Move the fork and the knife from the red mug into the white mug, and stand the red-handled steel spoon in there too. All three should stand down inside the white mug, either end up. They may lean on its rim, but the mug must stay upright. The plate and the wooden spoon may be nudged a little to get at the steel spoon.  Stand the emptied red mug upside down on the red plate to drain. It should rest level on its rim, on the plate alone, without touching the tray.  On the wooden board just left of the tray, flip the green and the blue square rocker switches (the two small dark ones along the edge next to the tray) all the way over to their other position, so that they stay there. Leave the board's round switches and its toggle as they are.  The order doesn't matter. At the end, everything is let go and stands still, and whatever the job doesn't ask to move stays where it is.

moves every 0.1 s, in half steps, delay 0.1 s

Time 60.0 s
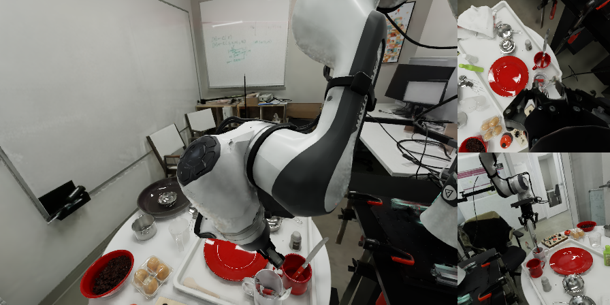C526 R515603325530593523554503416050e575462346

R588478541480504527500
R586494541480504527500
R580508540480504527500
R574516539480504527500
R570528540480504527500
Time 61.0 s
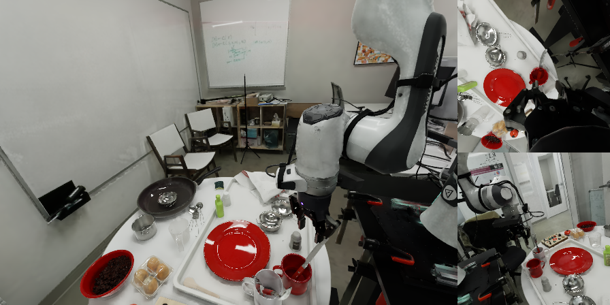C526 R545611341505600502549500413050e595448352

R496530505494502509500
R492532499495502506500
R488530497496502505500
R486528498496502505500
R482528499
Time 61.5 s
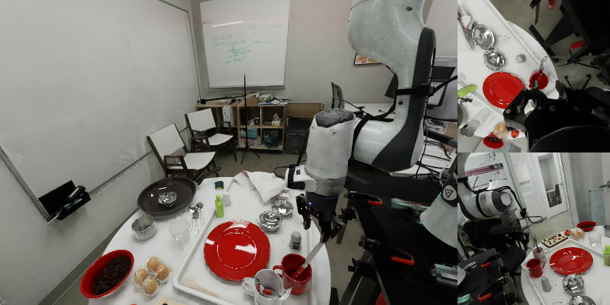C526 R549614342502600501549500413050e593450354

R478526501
R480528503
R477524502
R476520501
R473516500
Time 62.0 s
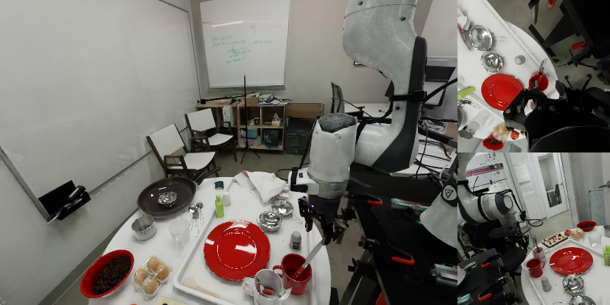C526 R551617343502600501548500412050e590452354

R472512499
R472510499
R474510499
R477510500
R484508499
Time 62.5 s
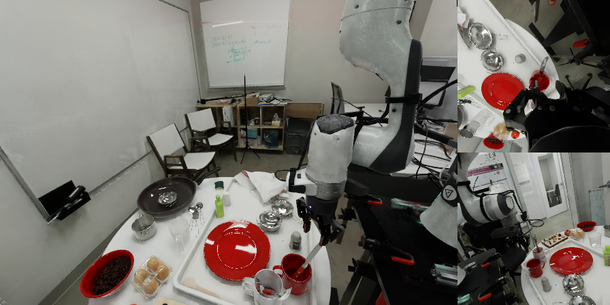C526 R549618343501600500548500412050e589453354

R492506499
hold
hold
R503498500
R503496500
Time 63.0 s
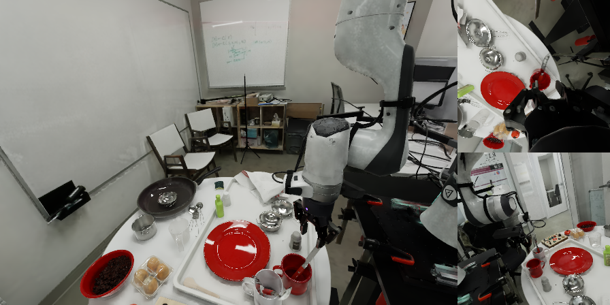C526 R547619343500600500548500412050e587454355

R503496500
R503496500
R503496500
R503496500
R503496500
R503496500
R503496500
R503496500
R503496500
R501496502
R501496502
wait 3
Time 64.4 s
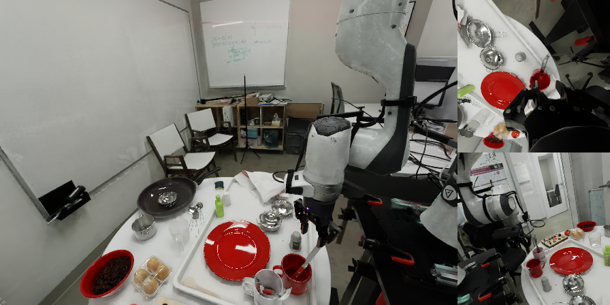C526 R547619343500600500548500412050e587454355

hold
hold
R512528506500506500500
R524554515500512500500
R526566515500514500500
R522582513498510497500
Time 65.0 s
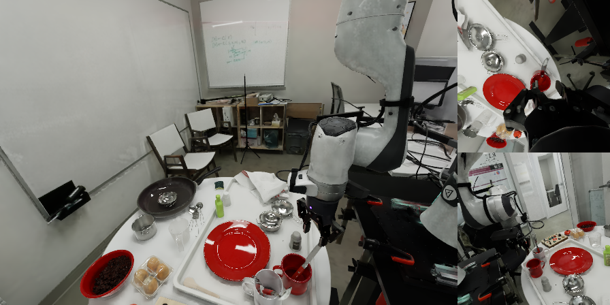C526 R551621344498600501545501410050e584456354

R516586511498506497500
R510584510498504497500
R506576511496506498500
R503566510499506498500
R496550505
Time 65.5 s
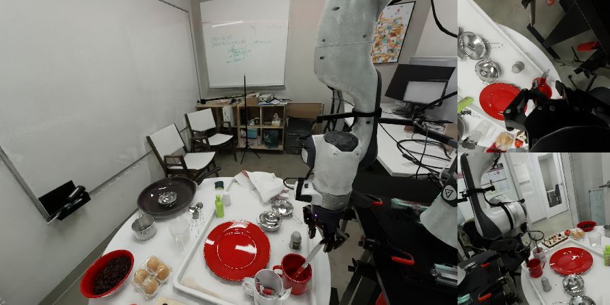C526 R556630346500600500542500409050e577464358

R494544502
R493538500
R494538502
R497538502
R498538504
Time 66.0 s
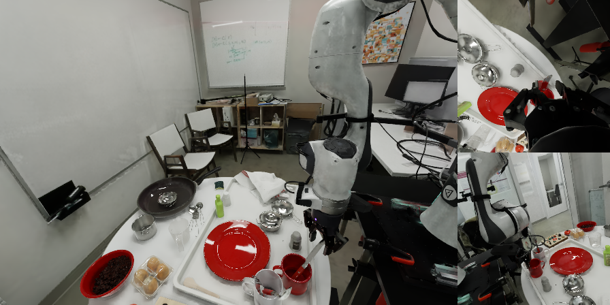C526 R557634347500600501541501409050e576468363

R497538502
R494532499
R493528498
R490524497
R490520497
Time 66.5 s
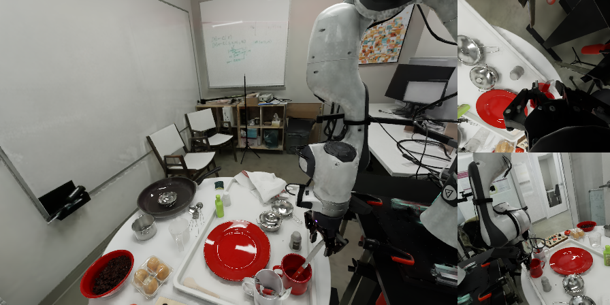C526 R558637348500600500541500409050e575471366

R489520498
R490518497
R493518498
R496514498
R499508498
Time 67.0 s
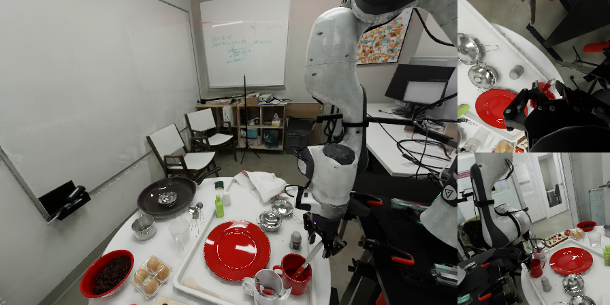C526 R557639347500600500541500409050e575472367

hold
hold
R498496501
R498496501
R501496502
R501496502
R501496502
R501496502
R501496502
R501496502
R501496502
R501496502
R501496502
R501496502
R501496502
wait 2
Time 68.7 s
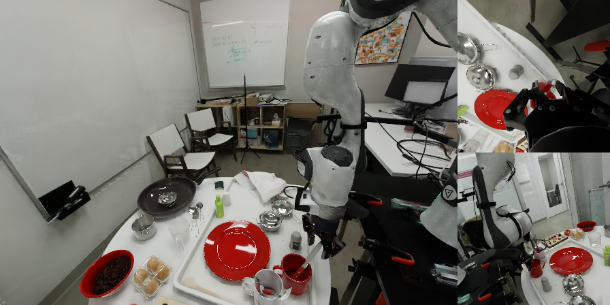C526 R556639347500600500541500409050e575473368

hold
hold
hold
hold
R500502500500500500460
R500502500500500500460
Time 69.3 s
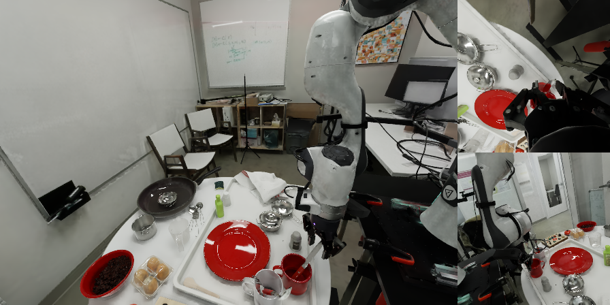C526 R557639347500600500541500409049e575473368

R500502500500500500460
R500502500500500500463
R500500500500500500473
R500500500500500500483
R500500500500500500483
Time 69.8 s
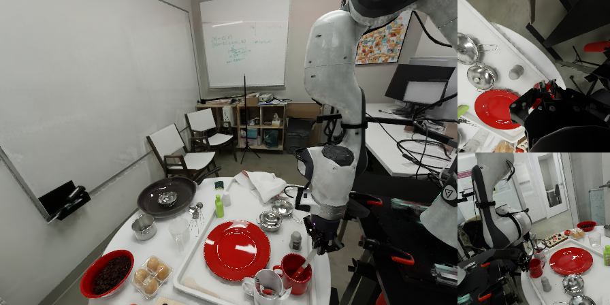C526 R557639347500600500541500409017e574472366

R500500500500500500483
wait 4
R496488498502500493490
R495480496505500486490
R491476494505498486490
R484468489508496487490
R489468488506496491490
R497458492505498486490
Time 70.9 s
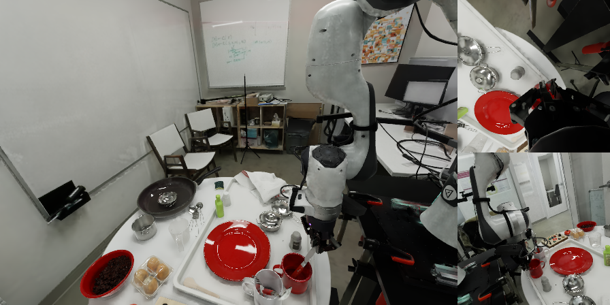C526 R555637347508600504541501409017e571469357

R515442506505500484490
R529426516507500480490
R535410516506504481490
R536402515506508481490
R525390504501520482490
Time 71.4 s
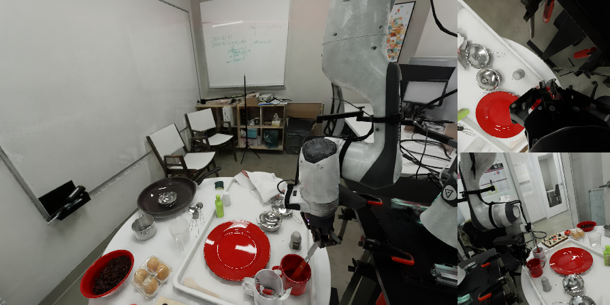C526 R558627348520598508539499408017e582458354

R515380494498530481490
R497380482494538482490
R486382478494542482490
R472392473494544482490
R463400470492546483490
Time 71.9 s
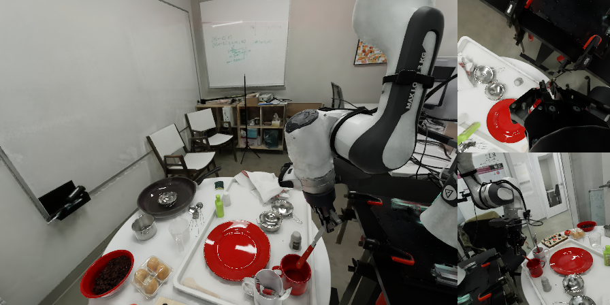C526 R559607344534594499515494401017e597447348

R446414465492548483490
R435424464491548484490
R426440461490550483490
R418452457490554483490
R410468453488556481490
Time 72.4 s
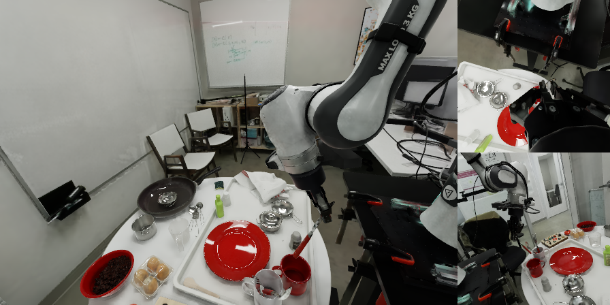C526 R551593339542590487486492401017e601444344

R402480446487556480490
R397492442484556479490
R391496442483556478490
R390500443483556478490
R390500447485556476490
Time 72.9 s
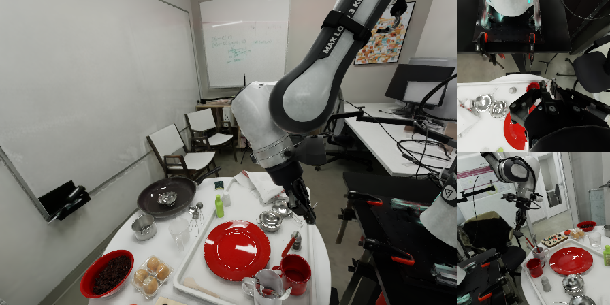C526 R537589332544584469455491411017e594448350

R413502460487542482490
R420510467488538484490
R428514471489534486490
R438514474490530487490
R450522480493522490490
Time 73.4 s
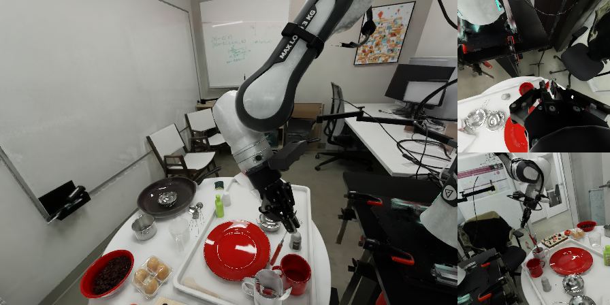C526 R526590327542579456436492423017e587455356

R462528483494514492490
R470530487495510494490
R474530489495508496490
R474528492496508498490
R474528495497508500490
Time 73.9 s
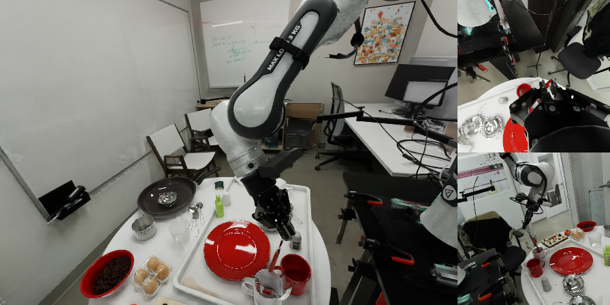C526 R525594325543577453433492426017e583458358

R472530496500508500490
R469530496500508500490
R469526496500506500490
R470520497498506501490
R470518497500506503490
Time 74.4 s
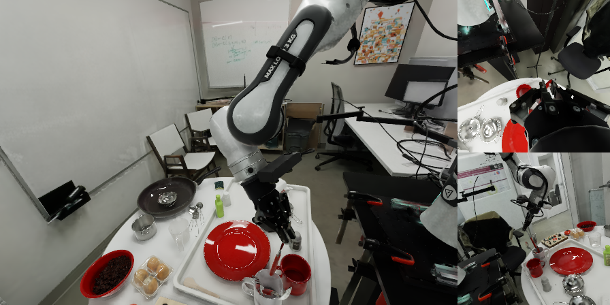C526 R525596325543576452433492427017e582460359

R472516499501506502490
R473514498
R474514499
R476512498
R483510498
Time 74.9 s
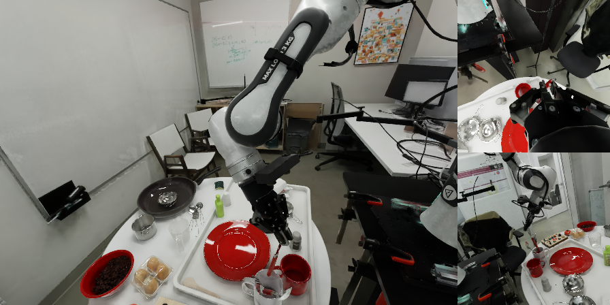C526 R523597325542577452432492427017e581461359

R492506499
hold
hold
R501496502
R502496499
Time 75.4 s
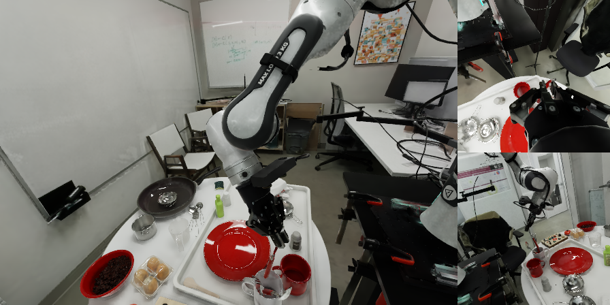C526 R521598325542577451431492428017e579463360

R503496500
R503496500
R503496500
R503496500
R503496500
R503496500
R503496500
R503496500
R503496500
R504496499
R504498499
R504498499
R503498498
R503500498
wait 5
R503526500
R506552501
R511578504
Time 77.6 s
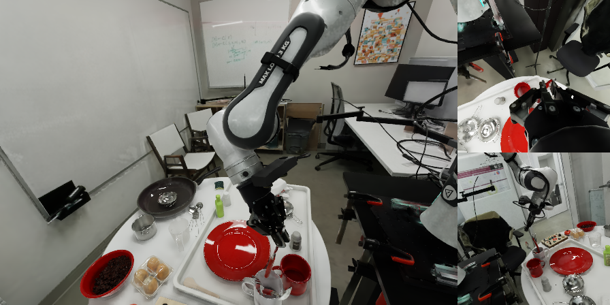C526 R522598325542577451431492428017e579463360

R512598506
R510604507
R507600510
R502576509498494501490
R496566508498494501490
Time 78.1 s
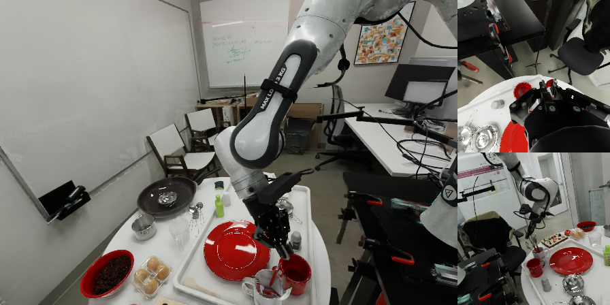C526 R526612325542576450429493430017e575468363

R489558508500494503490
R486554508501494504490
R486546508501494504490
R488544507500494503490
R489542508500494503490
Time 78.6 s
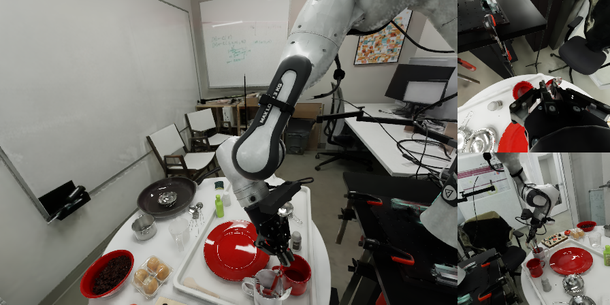C526 R526617325542576450429493430017e573472364

R489544508500494503490
R489546508500494503490
R490548507500494503490
R490544507500494503490
R490538507500494503528
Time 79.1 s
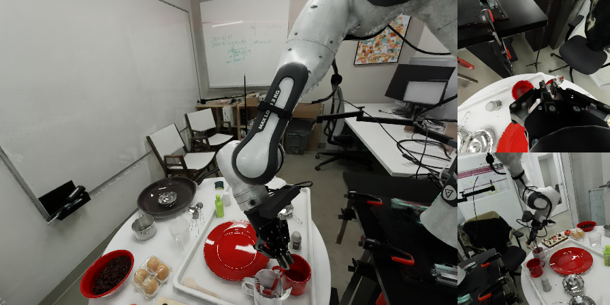C526 R526620325542576450429493430017e571475365

R490532507500494503528
R489528508500494503528
R489526508501494504519
R492524506500496503510
R495518504
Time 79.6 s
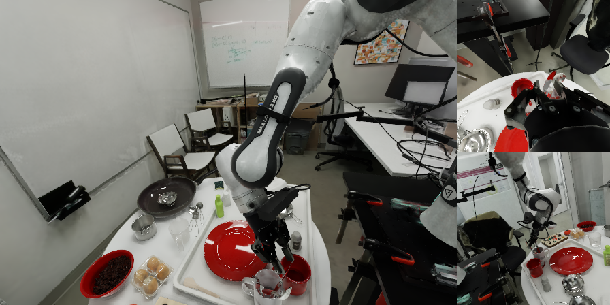C526 R525623326542577451430492429045e570477365

R498510501
hold
hold
R500494500
R502494499
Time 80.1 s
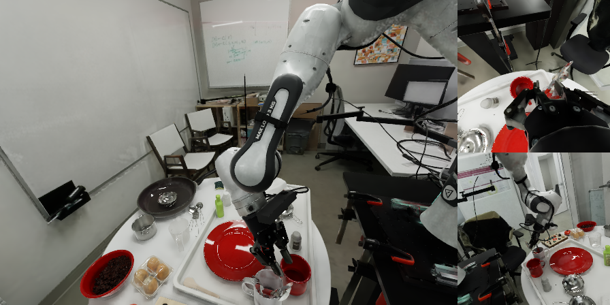C526 R524625326542576451431492428045e569479366

R503494500
R503494500
R503494500
R503494500
R503494500
R503494500
R503494500
R504496499
R504496499
R506498498
R503498498
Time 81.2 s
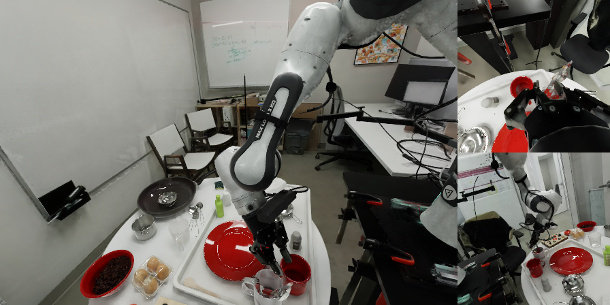C526 R524625326542577451431492428045e569478366

hold
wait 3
R492474509
R485450516
R477436530
R473430538498498497500
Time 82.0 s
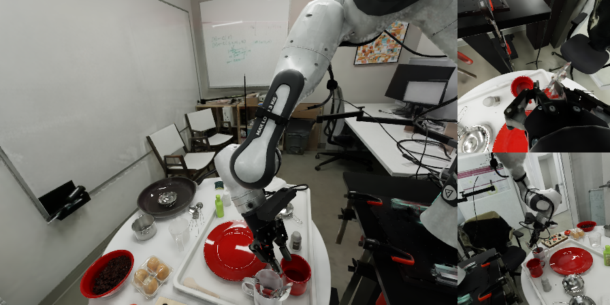C526 R523621328542577452431492428045e570477365

R467458552498496494495
R462492563497492490495
R464534572496488488500
R465566574496486485500
R464590572496486485500
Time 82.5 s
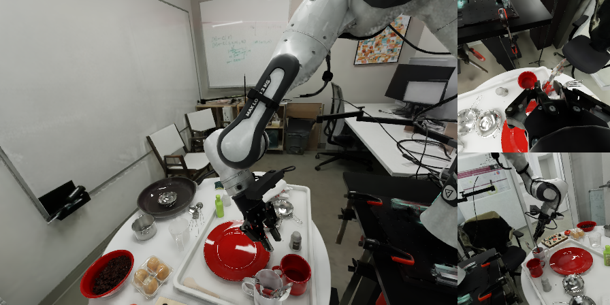C526 R519614337545577454434495425040e571476365

R472580549496488488500
R471584544496488488500
R472580546496486488500
R470576550497486490500
R472570546498488491500
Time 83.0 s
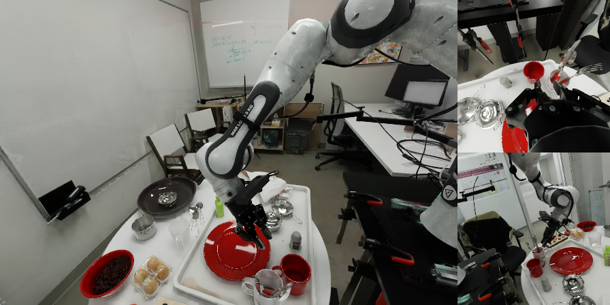C526 R515626347553573457439498421040e564491368

R487566530497492492500
R498562517498494494500
R506556508498494494500
R509548506499494496500
R508542504499494496500
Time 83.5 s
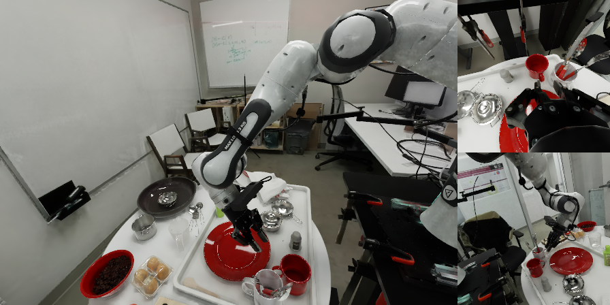C526 R514634349556572458441499420040e561500368

R508540504
R508540507
R508540507
R506540508
R502536509
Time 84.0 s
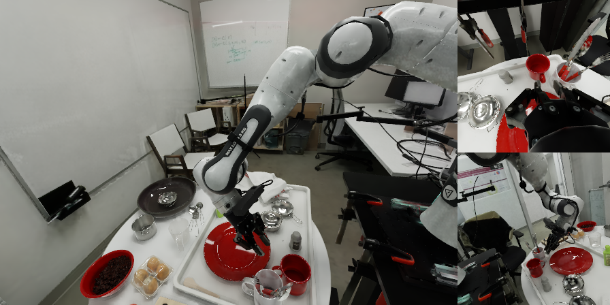C526 R516637348557570458441500419040e560502368

R499532508
R497530510
R497528510
R497528510
R497528510
R496526508
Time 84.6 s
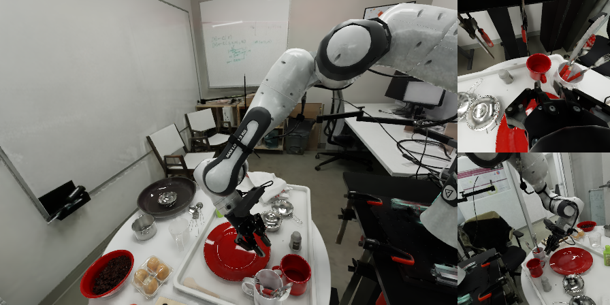C526 R516638349558570459442500419040e560503368

R495520504
R496512501
R497504500
hold
R500494500
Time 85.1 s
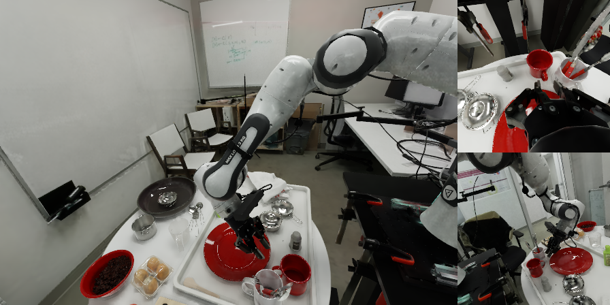C526 R516641349558571459442500418040e559506368

R501494502
R503494500
R503494500
R503494500
R503494500
R503494500
R503494500
R503494500
R504494499
R504494499
R504496499
R506496498
R506498498
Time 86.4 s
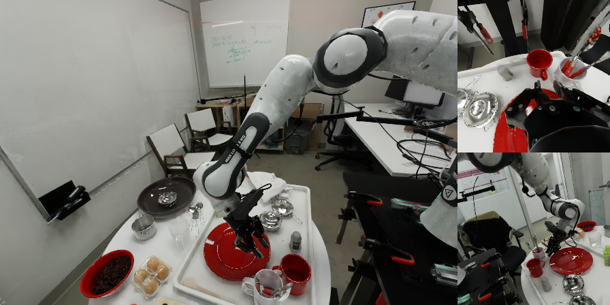C526 R515641349558571459442500418040e559506368

R504498499
hold
hold
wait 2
R515522486500506500500
R526542475500510500500
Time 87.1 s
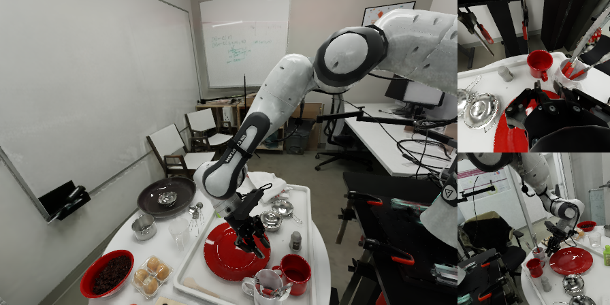C526 R516641349558571459443500418040e559506368

R526544475500510500500
R522546473500510500500
R515546474500510500500
R511546474501508502500
R509548476500508503500
